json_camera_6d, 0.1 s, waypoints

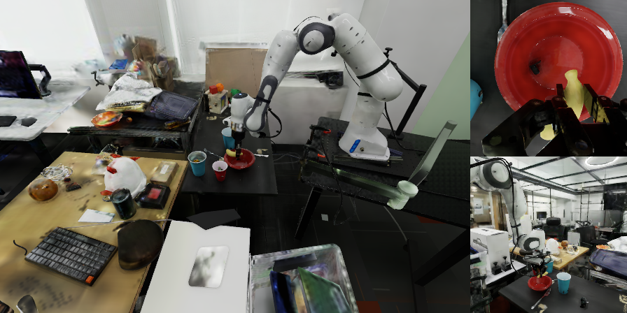R 14 -16 1315, -2 78 62, 4 62 -78, 25. Camera 926, 0 -76 -64
{"arm": {"position": [0.014, -0.016, 1.315], "rotation": [0.999, -0.006, 0.046, 0.040, 0.624, -0.780], "gripper": 0.025}}

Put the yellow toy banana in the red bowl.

{"arm": {"position": [0.035, -0.019, 1.310], "rotation": [0.999, -0.020, 0.048, 0.050, 0.627, -0.778], "gripper": 0.001}}
